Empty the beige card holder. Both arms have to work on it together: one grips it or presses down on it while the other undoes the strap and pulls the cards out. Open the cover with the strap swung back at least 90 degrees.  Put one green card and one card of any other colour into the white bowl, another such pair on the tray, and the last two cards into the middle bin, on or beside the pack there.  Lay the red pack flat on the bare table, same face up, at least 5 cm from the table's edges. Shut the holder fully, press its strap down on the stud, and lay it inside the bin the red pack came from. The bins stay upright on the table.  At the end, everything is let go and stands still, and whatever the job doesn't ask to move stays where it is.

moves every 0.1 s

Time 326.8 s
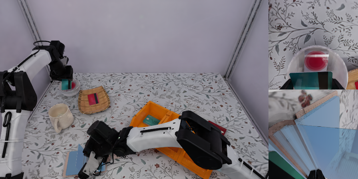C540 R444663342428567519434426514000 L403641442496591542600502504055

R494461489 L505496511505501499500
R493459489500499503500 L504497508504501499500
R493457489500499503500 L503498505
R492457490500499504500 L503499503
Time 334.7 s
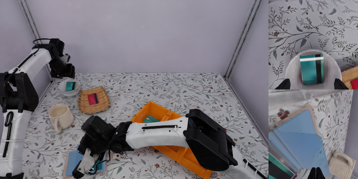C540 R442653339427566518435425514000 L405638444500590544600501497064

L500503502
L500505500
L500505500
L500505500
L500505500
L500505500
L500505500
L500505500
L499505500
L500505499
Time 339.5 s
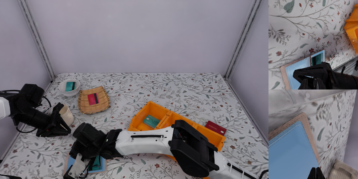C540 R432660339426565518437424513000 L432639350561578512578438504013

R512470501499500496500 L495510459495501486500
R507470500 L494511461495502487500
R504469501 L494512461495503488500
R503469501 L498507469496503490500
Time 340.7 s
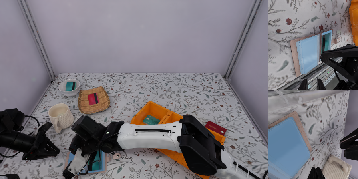C540 R435652338427566518435425513000 L424647333571570507570429506013

R499505502 L504502481496501492500
R499505501 L505500484496500492500
R498505500 L506499486496500492500
R498505499 L507498488496500493500
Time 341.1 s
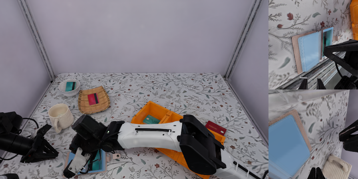C540 R435651339427566518435425513000 L424647331572569506569428505013

R498505499 L507498489496499493500
R499505500 L507498490496499493500
R499506500 L507498490496498493500
R500506500 L506498491497499494500
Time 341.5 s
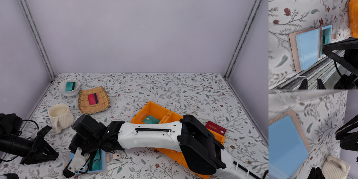C540 R434651339426565518436424513000 L425647330574567504567426506013

R501507500 L504498495498499496500
R501507499 L502498498
R501507500
R501507500
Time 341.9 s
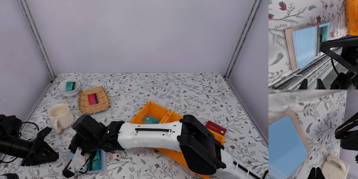C540 R434651339426565518436424513000 L426647329576564504564424508013

R501507499
R501505500
R501502500
hold
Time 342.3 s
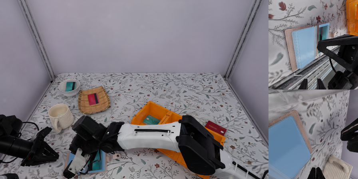C540 R435652339427566518435425513000 L426647329576564504564424508013

hold
R515499502500501498500
R530498504499501496500
R543497507499500495500
R547479510500500498500 L512505501500500503500
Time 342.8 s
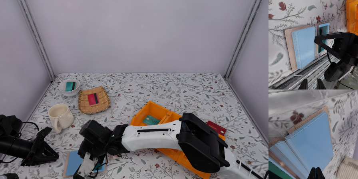C540 R444661339433572516429431515000 L426647329576565504564424508013

R544464512501500501500 L524509502499500505500
R538464510 L532512504500500507500
R525469505502499503500 L525510510500497506500
R520480502502498503500 L518510516499493507500
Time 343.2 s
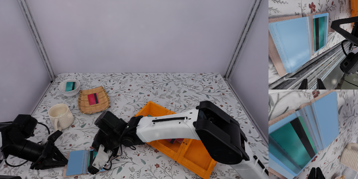C540 R456655343434573517428432516000 L435649325574567499567426504013

R517488500501498502500 L515510519500491507500
R519493499 L516509517501494507500
R517489501 L514509515502494506500
R512484502502500504500 L511506516502494505500
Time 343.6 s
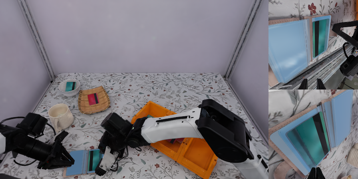C540 R462660342436575516426434516000 L440652326571571498571430507013

R509480501502499505500 L509505516503494504500
R507480501502499505500 L509505514503495504500
R508482501501499504500 L510505513504497504500
R509484501501500503500 L510505512504497504500
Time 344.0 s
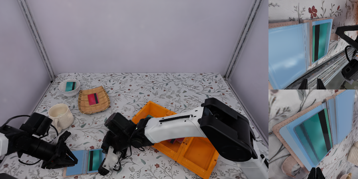C540 R464660343435575516427433516000 L442653327569572499572431510013

R508484500501500503500 L508503513504497504500
R506483499501500503500 L505502512504497503500
R503481499502499504500 L503501512504497502500
R502481500502499504500 L502500511504498502500
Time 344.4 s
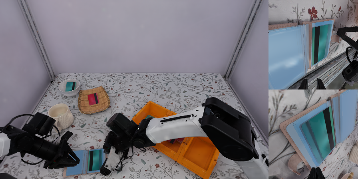C540 R465660343435575516427433516000 L443654327568573500573433511013

R502481500501499503500 L502500511505498501500
R502481500501500503500 L502500510505498502500
R501482500 L502499509504499501500
R502489499 L502500506503499501500
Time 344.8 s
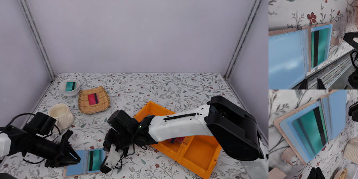C540 R465655343433572517430431515000 L444654329567574502574433510013

R502499499 L501499504
R502507499 L501499502
R502508499
R501506500
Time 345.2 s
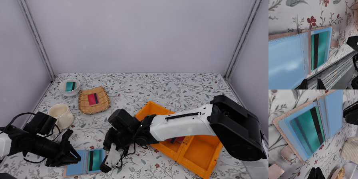C540 R465654343432572517430430514000 L444654330566575504574434510013

R501506500
R501506500
R501506499
R501506500
R500505500
R501505500
R500505500
R500505500
R500505500
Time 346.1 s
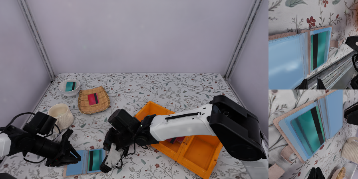C540 R465654343433572517430430515000 L444654330567575504574433509013

R500504500
hold
hold
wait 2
L506506502
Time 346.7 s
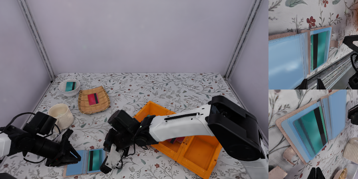C540 R465656343433572517429431515000 L444654330567575504574433509013

L511512504
L511513505
L510515507
L507514508502497500500
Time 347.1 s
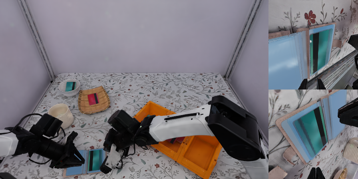C540 R465656343433572517429431515000 L447658329567575500574434510013

L508511509503497500500
L507510508503497500500
L506510508503497500500
L505510507503497500500
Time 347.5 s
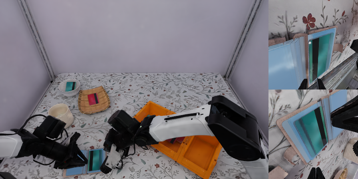C540 R466656343433573517429431515000 L449660330567574501574433510013

R499498500 L503508507502497500500
R499498500 L504508507502498500500
R499498500 L504508507502498500500
R499498500 L503507505
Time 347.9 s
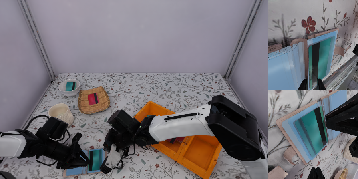C540 R465656343433573517429431515000 L451662331567574502574433510013

L501505504502498501500
L499503504502498501500
L499503504502498501500
L498503504
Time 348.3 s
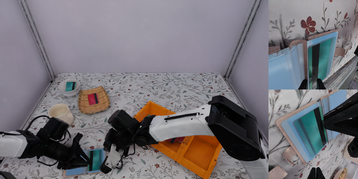C540 R465656343433573517429431515000 L451662331567574502574433510013

L498503504
L498503503
L499503501
hold
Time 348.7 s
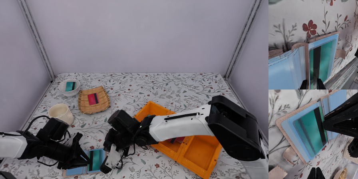C540 R465656343433573517429431515000 L451663332567574504574433510013

hold
hold
hold
hold
L500500500500500500495
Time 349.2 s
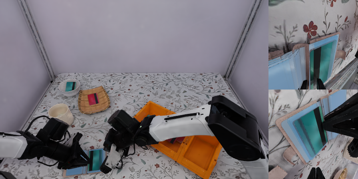C540 R465656343433573517429431515000 L451663332567574505574433510012

L500500500500500500495
L500500500500500500495
L500499500500500500495
hold
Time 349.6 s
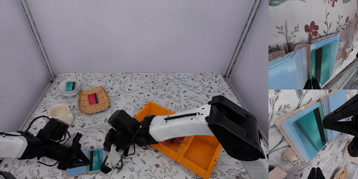C540 R465656343433573517429431515000 L451663332566575505574433510002

hold
hold
hold
L500499500500500500507
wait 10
L497498499500500498500
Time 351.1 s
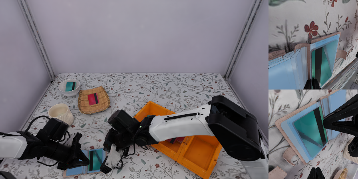C540 R465656343433573517429431515000 L451663332566575505574433510001

L494495499500500496500
L490491498500500493500
L488489497500501490500
L487488495500502489500
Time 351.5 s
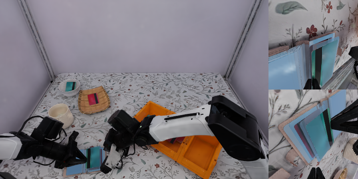C540 R465656343433573517429431515000 L448660333570571508570430511001

L489486492500504488500
L494490491500505491500
L498494491500505493500
L501498490499505495500
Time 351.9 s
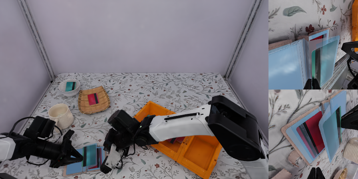C540 R465656343433573517429431515000 L445657333574567508566426510001

L501500492499504496500
L501500494499503497500
L501500494499502497500
L501499495499502497500
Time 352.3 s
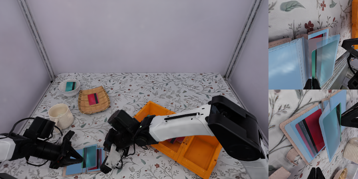C540 R465656343433573517429431515000 L446657331575566506565425509001

L501499497
hold
hold
hold
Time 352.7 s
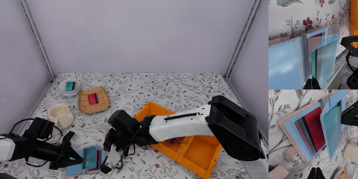C540 R465656343433573517429431515000 L446657331577564505564423509001

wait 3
R497507501
R493514503500499500500
R490521504
R488528505
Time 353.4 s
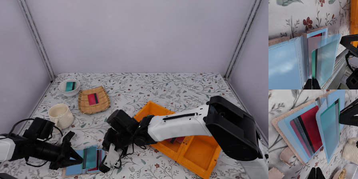C540 R464656344432572517430430515000 L446657331577564505564423509001

R492528503
R496521501
R501515501500498499500
R503513501500498498500
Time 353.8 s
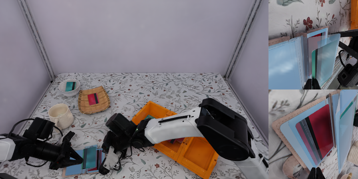C540 R463661344433573517429431515000 L446657331577564505564423509001

R507518501500498497500
R510522501499498495500
R510522501499498496500 L503504501500500504500
R510522501499499496500 L506507502500500507500
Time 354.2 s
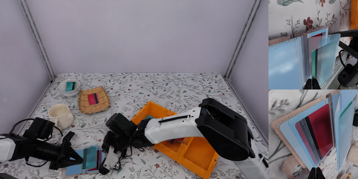C540 R463661344433573517429431515000 L446657331576565504564424509001

R510522501499499496500 L507508503500499508500
R510522500499499496500 L507508505500499508500
R510522500499499496500 L505506508501497507500
R509521500499499496500 L505507508501497508500
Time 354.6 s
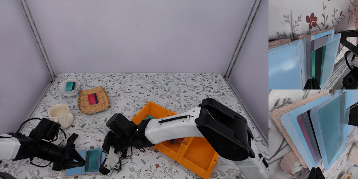C540 R464662345434573517428432515000 L448660330572569502569428510001

R508519500499499496500 L504507508502497507500
R505513500499499497500 L504507508502498507500
R504509499 L503505508502498506500
R504509499 L502503508502498505500
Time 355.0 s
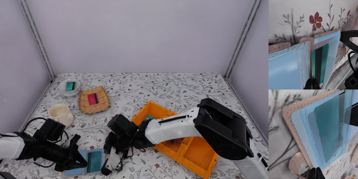C540 R464664345434574516428432514000 L449663330569573501572432510001

R504509499 L501500508503498503500
R504509499 L500500508503497503500
R504509499 L500499508503497503500
R504509499 L500499508503497503500
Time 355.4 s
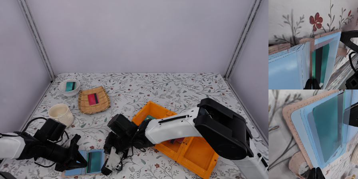C540 R464664345434574515428432514000 L449663330568573501573432510001

R504509499 L500499508503498502500
R504509499 L500499507502498502500
R504509499 L500499507502498501500
R504509499 L500499506
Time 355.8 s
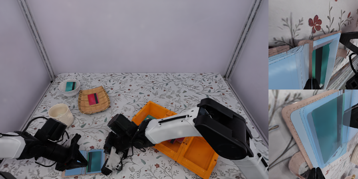C540 R464664345434573515428432514000 L449663331567574503574433510001

R504509499 L500499504
R504509498
R504509498
R504508498 L501500497
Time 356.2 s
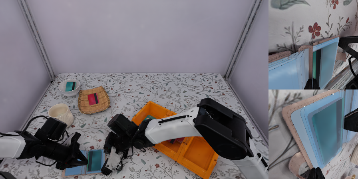C540 R464664345434573515428432514000 L449663332566575505574434510000

R504508498 L501500497
R504508498 L501500497
R504509498 L501500497
R504508498 L501500497
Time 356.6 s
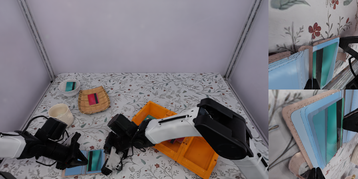C540 R464664345434573515428432514000 L449663332566575505574434510000

R504509498 L501500497
R504508498 L501500497
R504508498 L500500497
R504509498 L500500498
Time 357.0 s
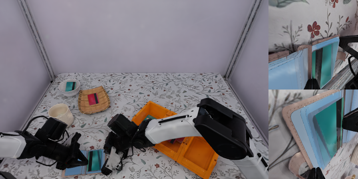C540 R464664345434573515428432514000 L450663332567574504574433510000

R504508498
R504508498
R504509498
R504509498 L499500499500500501514
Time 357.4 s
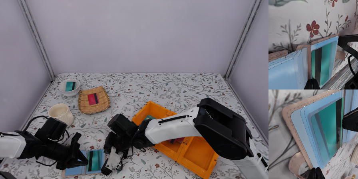C540 R464664345434573515428432514000 L450662332567574504574433509002

R504509498 L499501499500500501509
R504508498 L499501499500500501505
R504508498
R504508498
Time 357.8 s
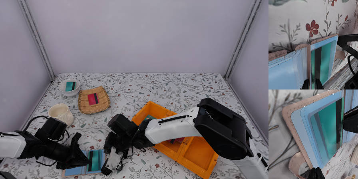C540 R464664345434573515428432514000 L450662332567574504574433509008

R504508498
R504508498
R504509498
R504509498
R504508498 L500501500
R504508498 L502502501
R504508498 L502502501
R504508498 L501502501
R504509498 L500502502
R504508498 L500502502
R504508498 L500502502
R504508498 L500502502
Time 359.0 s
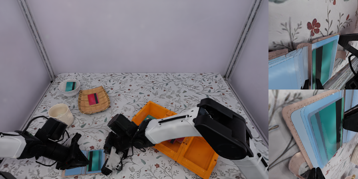C540 R464664345434573515428432514000 L450663331567574503574433510008

R504509498 L500502502
R504508498 L501501502
R504508498 L500501501
R504509498
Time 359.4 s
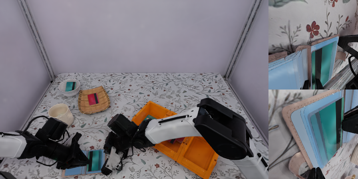C540 R464664345434573515428432514000 L450663332567574504574433509008

R504508498
R504509498
R504509498 L501500499
R504508498 L501499499499501500500
R504508498 L502498499500502499500
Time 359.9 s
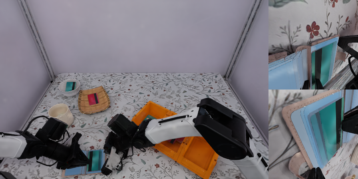C540 R464664345434573515428432514000 L450663332567574504574433509008

R504509498 L502497499500503498500
R504509498 L502496499500503496500
R504508498 L502494499500503493500
R504508498 L503493498500503491500
R504508498 L502492498501502489500
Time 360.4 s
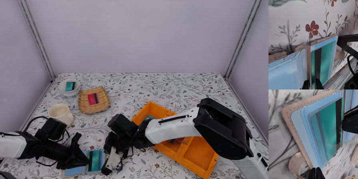C540 R464664345434573515428432514000 L450663332569572504572431509008

R504509498 L503492498501503491500
R504508498 L504492499501503492500
R504509498 L504492499501503494500
R504508498 L503493500501503495500
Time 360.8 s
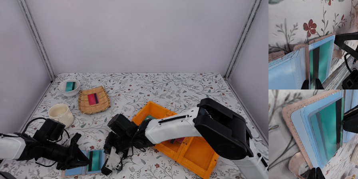C540 R464664345434573515428432514000 L450662332572570503569428509008

R504508498 L502494499501502496500
R504509498 L502495499501502496500
R504509498 L502495499501502497500
R504508498 L502496499501502497500
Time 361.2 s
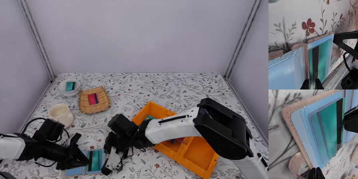C540 R464664345434573515428432514000 L450662331573568503568427508008

R504508498 L502496500
R504508498 L502497500
R504508498 L501498500
R504509498
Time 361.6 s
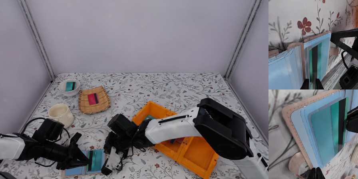C540 R464664345434573515428432514000 L451661331574567502567426507008

R504508498
R504508498
R504508498
R504508498
R504508498 L501500501
R504509498 L502501501
R504508498 L502501501
R504509498
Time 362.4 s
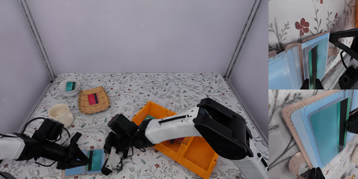C540 R464664345434573515428432514000 L451661331575566503566425506008

R504508498 L501501500499499501495
R504508498 L501502500499499501495
R504508498
R504508498
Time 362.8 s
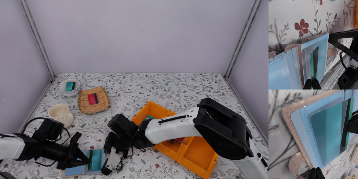C540 R464664345434573515428432514000 L451661332575566503566425507003

R504508498 L499502501
R504508498
R504509498 L499502500500500501507
R504508498
R504509498
R504508498
R504509498
R504509498
R504509498
R504508498
R504508498
R504508498
R503502496499501500500 L496500500500500498500
R503496493500502502500 L493498499501500494500
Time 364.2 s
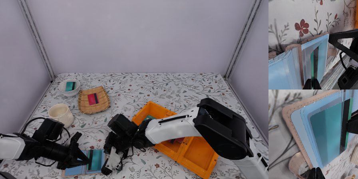C540 R464664345433573515428432513000 L451661332575566503565425507003

R503495493 L494498498501500494500
R501491492 L494496497501500491500
R501487492 L495493498501501491500
R501484492 L495492498501501490500
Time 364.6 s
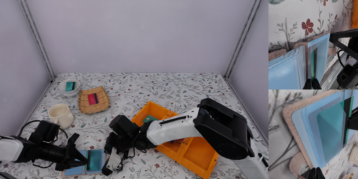C540 R464664345432571516430430513000 L449661331579561504561421509003

R500481492 L496490498502502490500
R500481492 L498491498502502492500
R500481492 L497490498503502491500
R500481492 L496489498503502490500
